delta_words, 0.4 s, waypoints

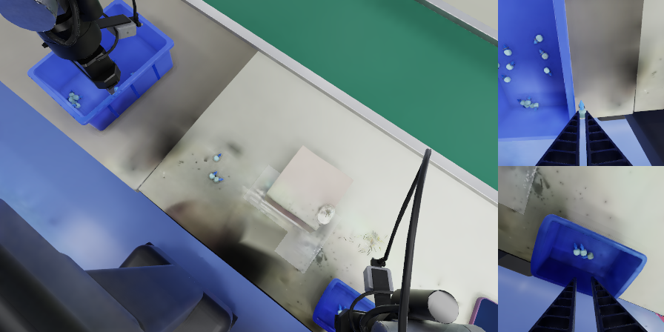R 214 691 -122, 0 100 0, 99 0 -15, 22. L -303 626 362, 0 100 0, 72 0 -69, 9. Camera 772, 0 96 28, 100 0 0

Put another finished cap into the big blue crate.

R open 1 L left 65 down 75 away 38 ccw 1 close 5
